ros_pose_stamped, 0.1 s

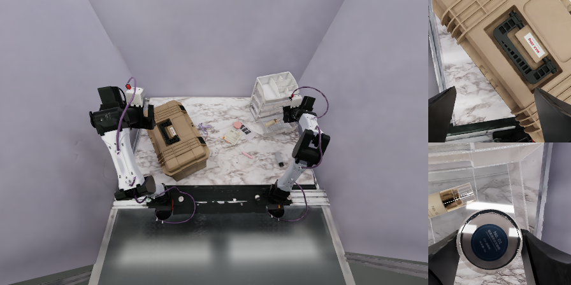R 484 -469 122, 73 -4 -69, 11 -98 17, 62. L 269 339 372, 70 -12 -71, -17 -99 0, 86. Camera -173 42 953, 49 -2 -87, -2 -100 1
right_pose: {position: {x: 0.4838, y: -0.4688, z: 0.1219}, orientation: {x: 0.915, y: 0.086, z: 0.391, w: 0.056}}
right_gripper: {position: 0.0622}
left_pose: {position: {x: 0.2686, y: 0.3387, z: 0.3715}, orientation: {x: 0.921, y: -0.078, z: 0.381, w: 0.031}}
left_gripper: {position: 0.0861}

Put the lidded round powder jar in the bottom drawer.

right_pose: {position: {x: 0.5053, y: -0.4838, z: 0.0965}, orientation: {x: 0.903, y: 0.068, z: 0.417, w: 0.079}}
right_gripper: {position: 0.0507}
left_pose: {position: {x: 0.2685, y: 0.3387, z: 0.3713}, orientation: {x: 0.921, y: -0.078, z: 0.381, w: 0.031}}
left_gripper: {position: 0.0870}
